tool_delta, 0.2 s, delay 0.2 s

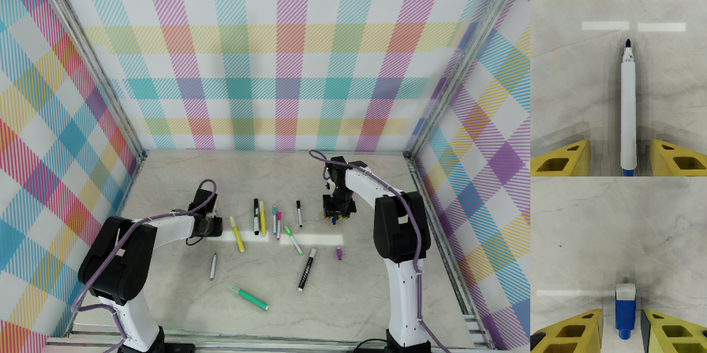R 225 847 506, -2 100 0, 100 2 -2, 23. L -204 850 473, 0 89 45, 100 1 -2, 37. Camera 868, -1 77 63, 100 2 0

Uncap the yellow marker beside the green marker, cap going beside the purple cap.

R462502413520507501499 L511582435501504467500
